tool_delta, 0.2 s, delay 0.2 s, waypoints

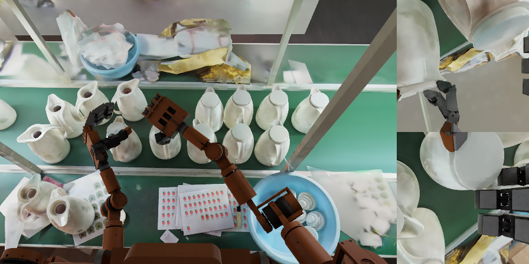R -160 1033 566, 21 97 9, -3 10 -99, 44, tips -129 -48 137, -171 -123 125, -113 -124 127, -91 -150 114. L -328 986 547, 88 22 41, -46 59 66, 115, tips -131 43 141, -208 171 112, -182 201 110, -153 225 99. Camera 1271, -1 88 47, 100 2 0

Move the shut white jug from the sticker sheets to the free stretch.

R494502529500500500499t500499499i499499501m500500500r500500500 L498499498499500501499t500501499i500500500m500500500r501499501
